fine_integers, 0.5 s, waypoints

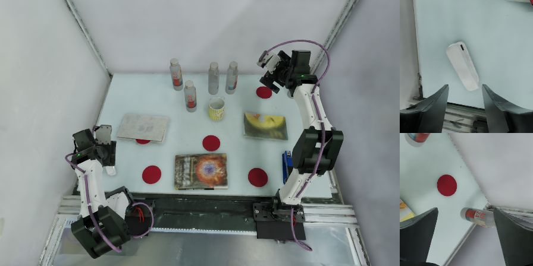R 523 -303 256, 80 29 -53, 60 -53 60, 87. L 177 415 104, 51 21 -84, 7 -98 -20, 51. Camera -175 -24 950, 50 5 -86, 4 -100 -3
52255,-30312,25634,21704,13901,13839,8658,17713,41534,10428,-28200,-220,-7824,5133

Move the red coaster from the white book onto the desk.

52255,-30312,25635,21702,13896,13839,8698,18952,37696,9053,-24519,8487,-8203,4522
